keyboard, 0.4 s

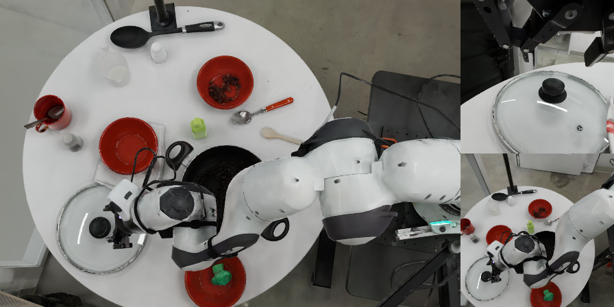R -294 1306 93, -59 81 -7, -12 -1 99, 71. Camera 1437, 1 98 21, 100 -1 0

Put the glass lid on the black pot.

> a9 r1 w4 k1 e1 j1 x1
